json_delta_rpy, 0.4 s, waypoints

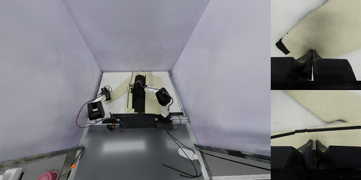R 338 70 90, 14 83 -54, 97 -21 -7, 7. L 269 368 26, 43 11 -89, 21 -98 -2, 0. Camera -153 16 959, 51 0 -86, -1 -100 -1

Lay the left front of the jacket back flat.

{"right": {"position": {"x": -0.5, "y": -29.6, "z": 40.8}, "rotation": {"roll": 15.5, "pitch": -2.5, "yaw": -0.1}, "grip": 0.00}, "left": {"position": {"x": -11.7, "y": -6.5, "z": -8.7}, "rotation": {"roll": -1.5, "pitch": 3.0, "yaw": -0.1}}}
